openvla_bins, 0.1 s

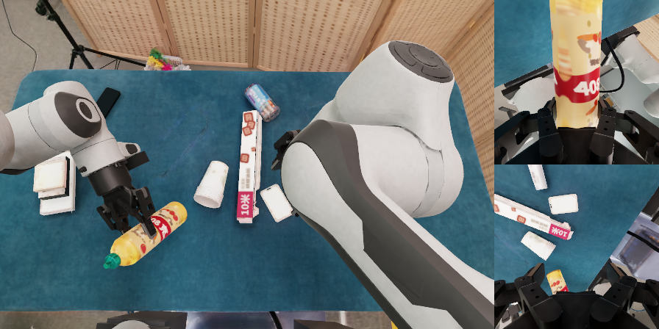R 73 45 586, -30 45 84, 36 87 -34, 85. L -226 147 669, 42 90 13, 83 -32 -45, 50. Camera 853, 1 -37 -93

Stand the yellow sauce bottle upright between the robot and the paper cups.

128 128 128 128 128 128 255 138 128 126 112 120 122 32
